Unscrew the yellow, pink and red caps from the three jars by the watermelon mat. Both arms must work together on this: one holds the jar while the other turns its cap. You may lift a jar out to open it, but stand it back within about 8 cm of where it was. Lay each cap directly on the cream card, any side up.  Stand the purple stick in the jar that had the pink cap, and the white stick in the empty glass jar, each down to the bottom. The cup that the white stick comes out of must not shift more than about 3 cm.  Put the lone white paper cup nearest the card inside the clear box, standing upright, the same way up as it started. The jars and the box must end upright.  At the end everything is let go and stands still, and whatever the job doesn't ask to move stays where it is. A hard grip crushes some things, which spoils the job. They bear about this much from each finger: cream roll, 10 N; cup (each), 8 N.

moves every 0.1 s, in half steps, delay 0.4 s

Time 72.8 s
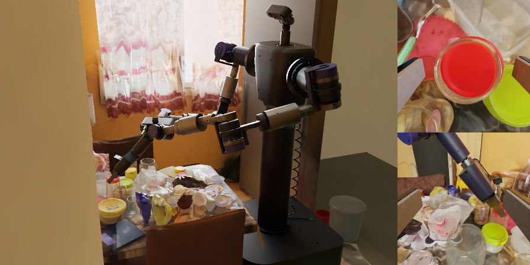C520 R449670702485507401401499515078e538688811 L407706663438576518528500596078e530620609

R506500496
L500500500500500500495
L500500500500500500495
L500500500500500500490
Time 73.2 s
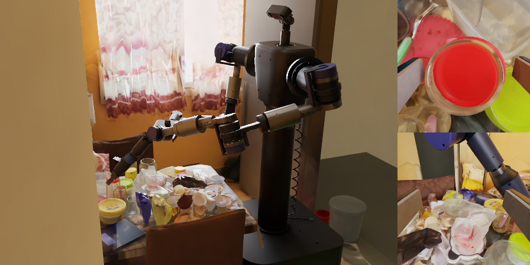C520 R463670692486507401401499514078e550688805 L406707664438576518528500596078e530622612

L500500500500500500490
L500500500500500500490
L500500500500500500490
L500502500500500500490
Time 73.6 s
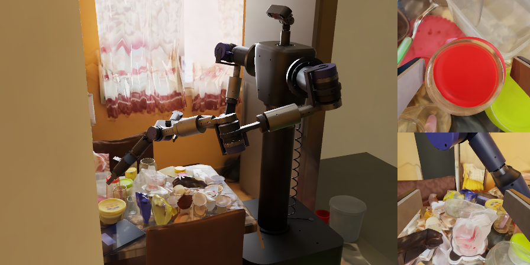C520 R463670691486507401401499514078e550688805 L406707664438576518528500596072e530622612

L500500500500500500495
L500500500500500500495
L500500500500500500495
L500500500500500500505
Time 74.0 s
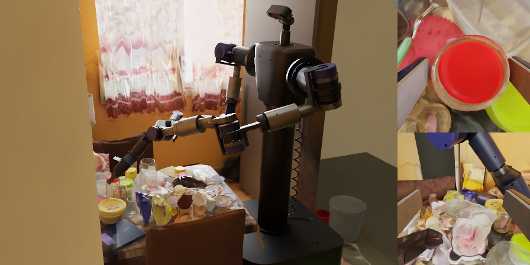C520 R463670691486507401401500514078e550688805 L406707664438576518528500596066e530622612

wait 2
L500494500
L498490499
L498464499
L499438497
L497412497
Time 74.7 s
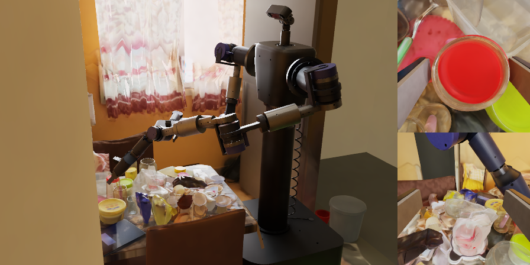C520 R463670691486507401401500514078e550688805 L406707664438576518529500596066e530622612

L497398497
L508390503e498462463
L520388509e502466460
L555406518500516500500
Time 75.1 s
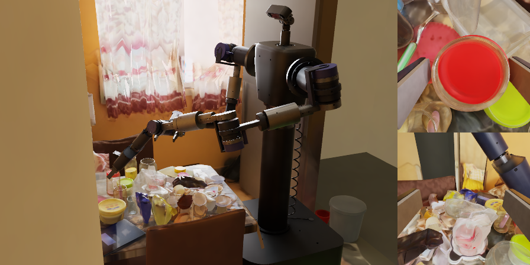C520 R463670691486507401401500514078e550688805 L406699664439577519529500596066e529617608

L585422524500532500500
L601454520500548500500
L611480523500560500500e542526413
L613490522502562501500e541538428
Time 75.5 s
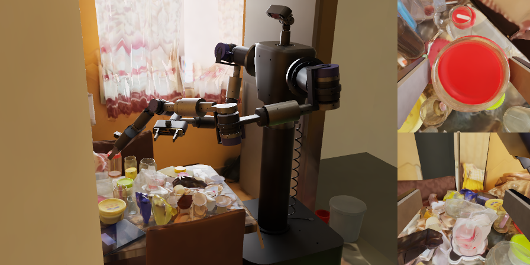C520 R463670691486507401401500514078e550688805 L411676667439577520531500595066e530609599

L615496523503562499500
L613496522501558498500
L609494522501556498500
L577496517503540499500e512528490
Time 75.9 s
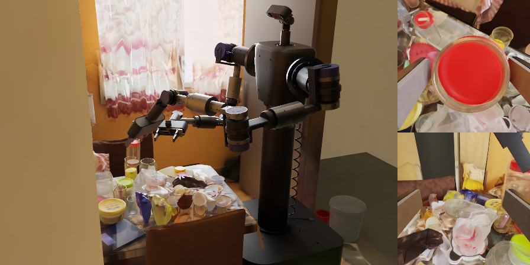C520 R463670691486507401401500514078e550688805 L433667672451576542566502575066e536608581

L547498511503524499500e506528500
L524500504501512498500
L504500501
hold
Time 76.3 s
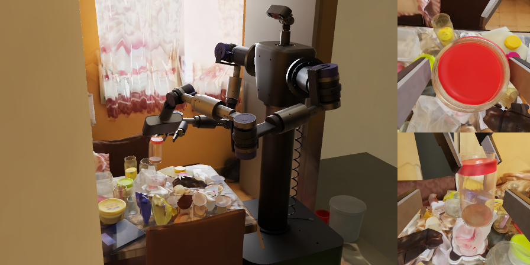C520 R463670691486507401401500514078e550688805 L456666677473577559592502540066e541611572

hold
hold
R498510493
R499520485
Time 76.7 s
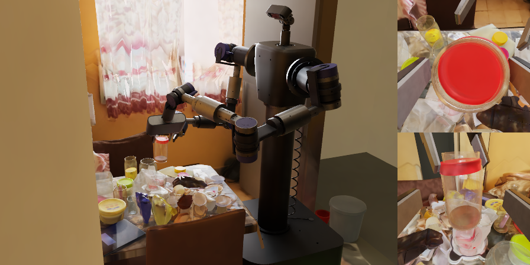C520 R463670691486507401401500514078e550688805 L461666678479576561595501532066e542614572

R499540468
R495558454e489500494
R494550447e482500491
R494538447
R495522449
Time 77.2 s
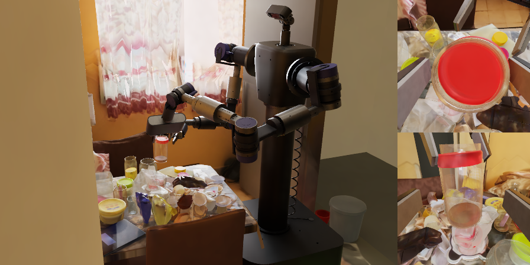C520 R463674689485507401401499515078e550688804 L461666678479576561595501532066e542614572

R494510453
R494504468e478500496
R499500480e480502510
R501500492
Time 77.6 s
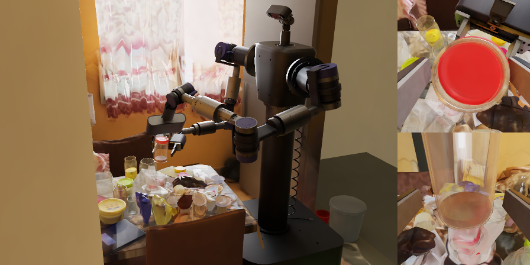C520 R461684678485507401401500515078e547687801 L461666678479576561595501532066e542614572

hold
hold
hold
R500502500500500500490
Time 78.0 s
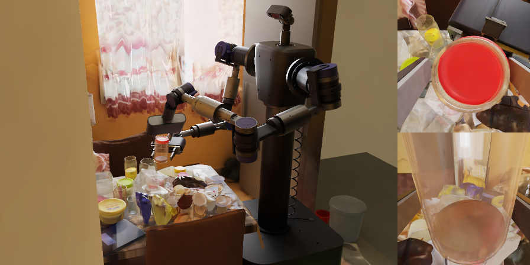C520 R461684672485507401401500515078e544687799 L461666678479577561595500532066e542614572

R500500500499500502490
R500500500500500500481
R500500500500500500481
R500500500500500500481
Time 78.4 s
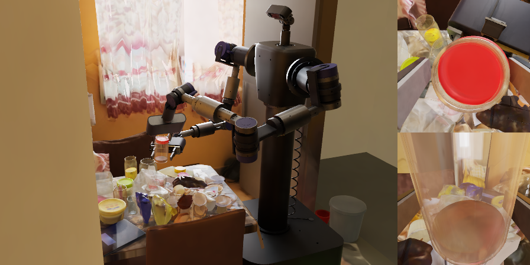C520 R461684671485507401401500515075e544687799 L461666678479577561595500532066e542614572

R500500500500500500490
R500500500500500500490
R500500500498500499490
hold
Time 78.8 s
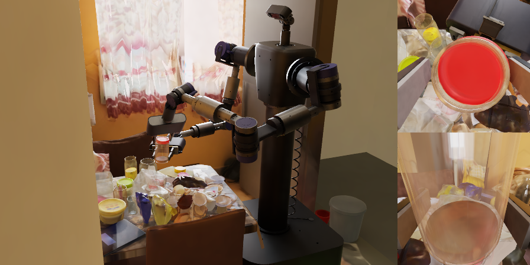C520 R461684672485507401401499515062e544687799 L462666678480577561594499533066e542614572

hold
hold
L500500500500500500514
L500500500500500500514
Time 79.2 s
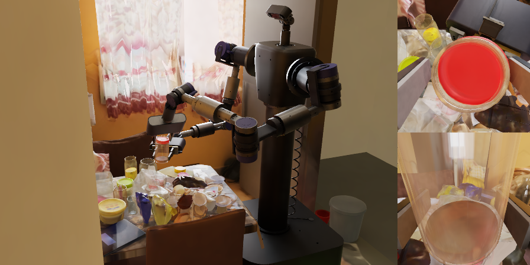C520 R461684672485506401401499515062e544687799 L461666678480577561594499533066e542614572

R498500499500500500481
R500500500502500501490
R500500500502500501490
R498500499500500500490
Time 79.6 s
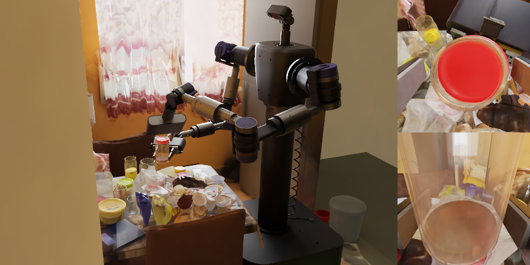C520 R461684672486506401401499514060e544687799 L461666678479577561595501531078e542614572

L502490494
L504480489
L506462483479500493500
L507448479459498485500
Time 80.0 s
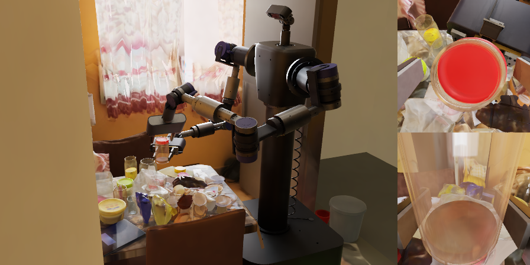C520 R461685671486507401401500514060e544687799 L461666678479577561595500532080e542614572

L502446490435498479500
L499454497415498471500
L498462506433500478500e448418692
L501474509460500488500e478470637
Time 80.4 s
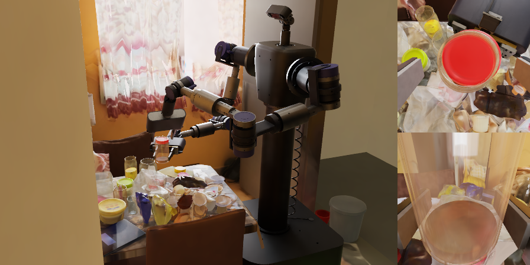C520 R461685671486507401401500514060e544687799 L462661674483584552594499533080e539607577

L501492503481500493500
hold
hold
hold
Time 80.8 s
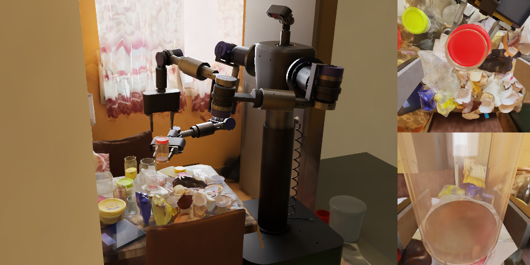C520 R461685671486507401401500514060e544687799 L462652674498600506594500535080e526585608

hold
L500510500
L503522499
L501542496
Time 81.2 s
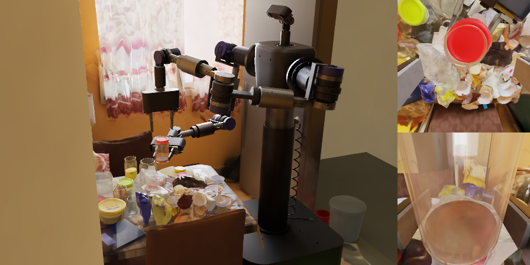C520 R461685671486507401401500514060e544687799 L462652674500600500594500535080e526585615

L502560494
L501552496
L501538498
L500524500e501526498
L500514500e501520498
L502508501
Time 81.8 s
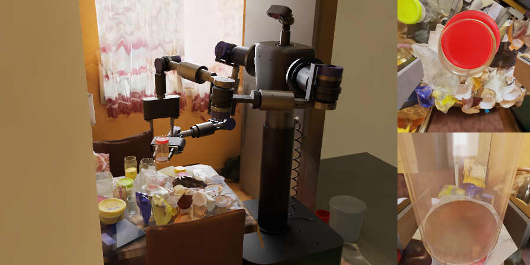C520 R461684671486507401401500514060e544687799 L463661673500600500594500535080e525589614

hold
hold
hold
L500500500500500500495
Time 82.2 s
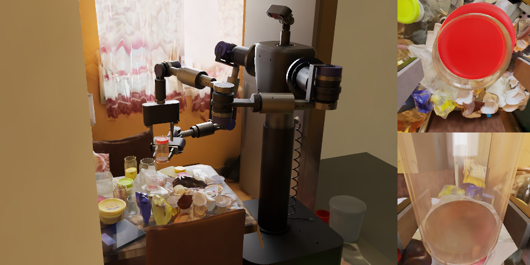C520 R461684671486507401401500514060e544687799 L462666673500600500594500535080e525593613

L500500500500500500495
L500500500500500500493
L500500500500500500493
L500500500500500500493
L500500500500500500493
L500500500500500500493
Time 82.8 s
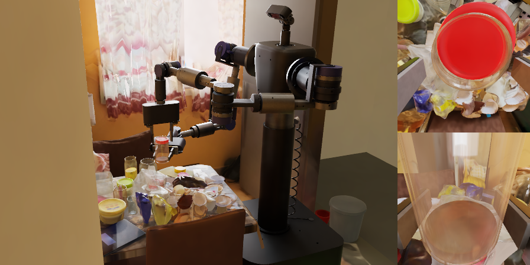C520 R461684671486507401401500514060e544687799 L462666673500600500594500535075e525593613

L500500500500500500493
L500500500500500500493
L500500500500500500495
L500500500500500500495
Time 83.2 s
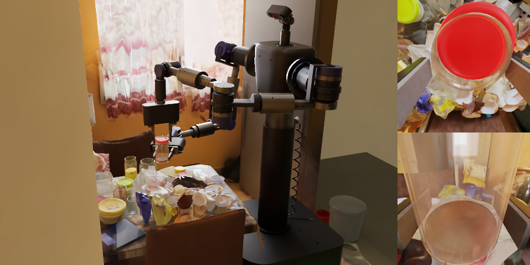C520 R461685671485507401401500515060e544687799 L462666673500600500594500535064e525593613

L500500500500500500507
hold
hold
hold
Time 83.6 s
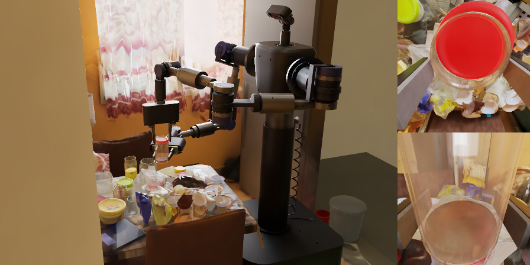C520 R461685671485507401401500515060e544687799 L462666673500600500594500535062e525593613

L502500501500486500500
L504500501500470500500
L507500505500438500500
L509500505500414500500
L508502507500404500500e500524500
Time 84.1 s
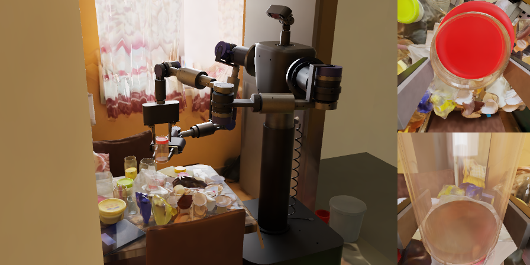C520 R461685671486507401401500514060e544687799 L463666673500600500593500536062e525593613

L507500509500404500500e501530504
L507502511500404500500
L507502511498402499500
L502500513500406500500
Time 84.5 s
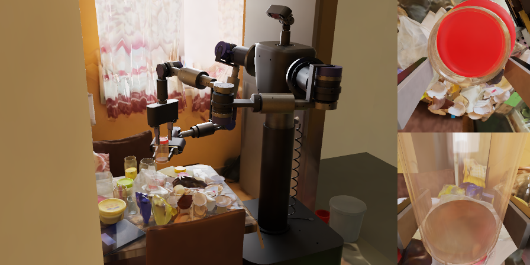C520 R460685671485507401401501515060e544687799 L465666674501600500563500578062e525594613

L499500515499406502507e500526517
L495500513497404501500e499532525
L493502512498406499500
L491502512500408500500
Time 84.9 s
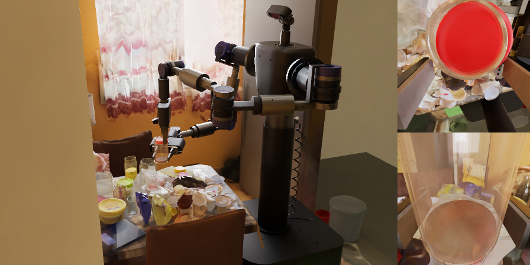C520 R460685672485507401401500515060e544687799 L466666677501600502492499600061e525598615

L490502509500412500507
L491500507500440500500
L494500504500464500500e502514513
L497500501500482500500e502514507
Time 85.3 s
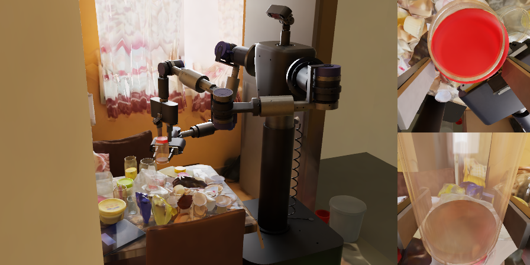C520 R461685671486507401401499514060e544687799 L465666680500600501426499567059e525601619

hold
hold
hold
L500490500
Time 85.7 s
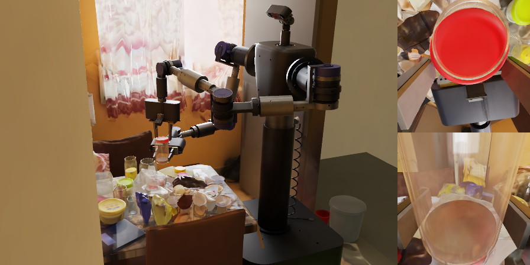C520 R461685671486507401401500514060e544687799 L463666681500600501405499531058e525602622

L500482500
L501480498
L500478500
L500488500
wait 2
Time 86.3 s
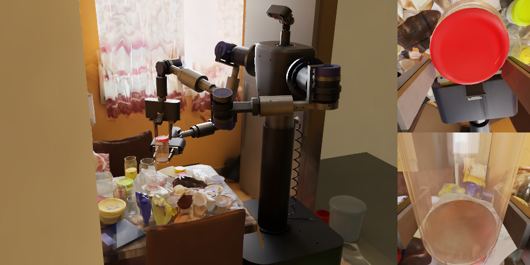C520 R461685671486507401401499514060e544687799 L463664681500600501405500530058e525602623

hold
L500488500
L500478500
L523474525502512505500
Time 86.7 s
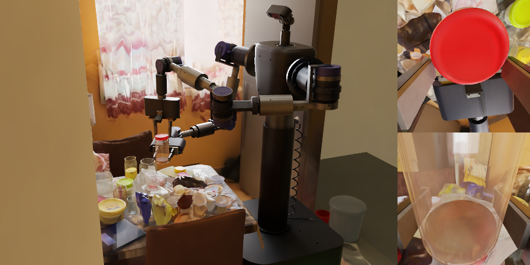C520 R461685671486507401401499514060e544687799 L463662680500600501405500530058e525600622

L548474549503524510500
R479500499e471502511 L571500575503536514500
R456500497e451498506 L586524593505546517500
R409498493 L558562598503546516500
R373498488 L527592597503542516500e512576543
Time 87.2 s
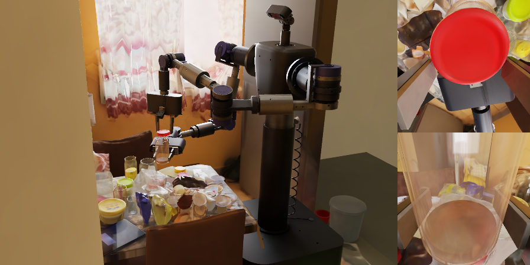C520 R461685671486507401401499514060e542687799 L466657684497600502407497536058e525600622

R358494487 L496612588504532512500e517582553
R359494485 L471624579504524508500
R397492490 L465626574502524507500
R436490494 L465626574501524509500
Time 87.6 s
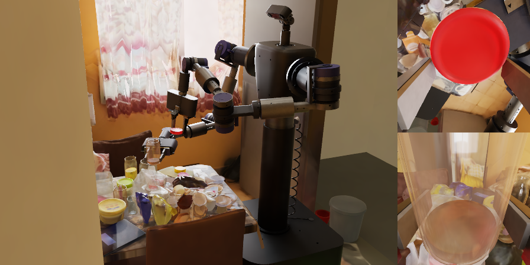C520 R447686670486507401401500514060e531684797 L480665703487599506424486563058e526608623

R472496496 L465626574503522510500
R492498499 L465626573504522508500
L480610550501514504507
L492592529501506503500
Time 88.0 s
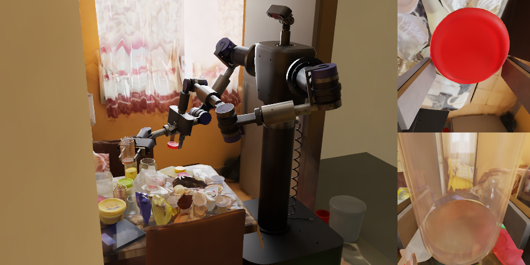C520 R422685668485507401401499515060e509675790 L473691721481597512441479578058e531622636

L500568513
L503550503
L502530501
L502514501
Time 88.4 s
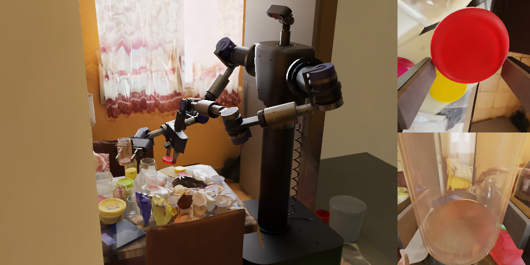C520 R420685668485507401401500515060e506673789 L467716733478596516453475584058e537630651

L500506500
hold
L502502501500500500514
L502500501500500500510
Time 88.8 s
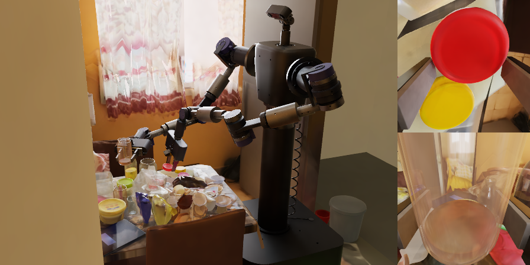C520 R420685668485507401401500515060e506673789 L466725734477596517453474585058e540634656

hold
hold
hold
hold
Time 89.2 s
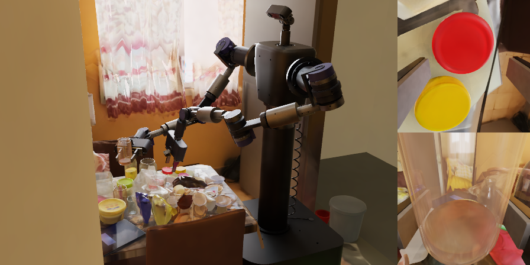C520 R420685668485507401401500515060e506673789 L466725735477596517454473585068e541634656

hold
hold
hold
hold
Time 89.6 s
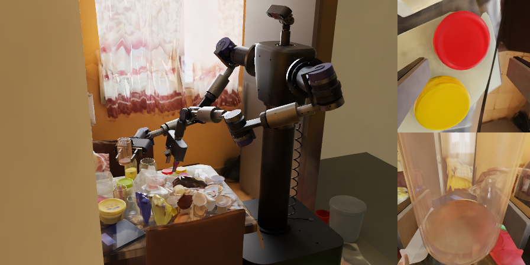C520 R420685668485507401401500515060e506673789 L466725735477596517454474585068e541634656

hold
hold
hold
hold
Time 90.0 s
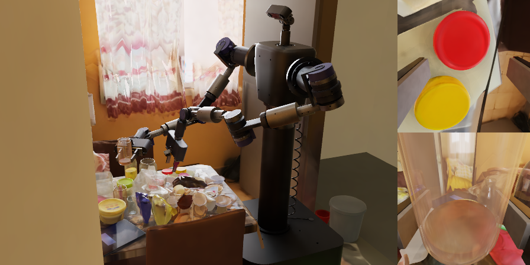C520 R420685668485507401401500515060e506673789 L467725735477596517454474585068e541634656

L503488497
L506474496
L509444486499502502514
L513416477499504502514
L507388451495510509500
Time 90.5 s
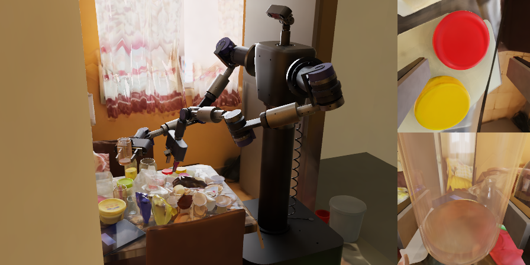C520 R420685668485507401401500515060e506673789 L467725735477596517454474585068e540633655

L504370436490516516500
L501366428489520517500
L497368425491522518500
L481376412488526521500
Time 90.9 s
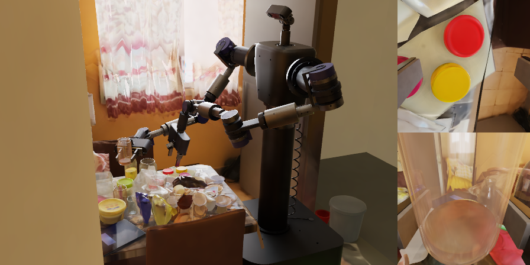C520 R420685668485507401401500515060e506673789 L471712731477596517457474586082e535630644

L467386403487528525500e494472411
L449402394486530527500e504488406
L436416388485532529500
L430424383485534529500
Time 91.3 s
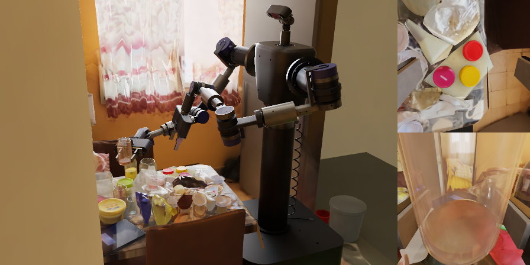C520 R420685668485507401401500515060e506673789 L471684715467593514475477594082e529620624

L427428384483534530500
L415440393486530527500e528500417
L408452403487528523500e528512434
L407488441493514514500
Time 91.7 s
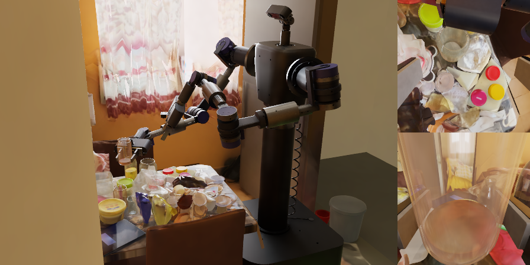C520 R420685668485507401401500515060e506673789 L460664692452587514504486599082e530615603

L404518472
L431520492
L458514498
L483506500e498512512
